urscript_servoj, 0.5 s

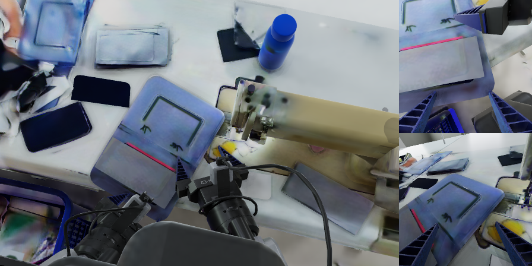R joints 9 -11 37 -95 -2 9 -80, 331 26 25, 76 52 -39, 47 -85 -22, 97. L joints 32 32 -40 -128 -23 40 67, 185 125 16, 61 -23 -76, -46 -89 -9, 87. Camera 139 -15 1134, 21 5 -98, 21 -98 0
servoj([0.1545, -0.1896, 0.6412, -1.6539, -0.0419, 0.1600, -1.4035]) # right
rq_move(15) # right
servoj([0.5505, 0.5577, -0.6999, -2.2284, -0.4003, 0.7038, 1.1689]) # left
rq_move(41) # left

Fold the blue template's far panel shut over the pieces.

rq_move(12) # right
servoj([0.5502, 0.5523, -0.6962, -2.2023, -0.4036, 0.6928, 1.1636]) # left
rq_move(39) # left
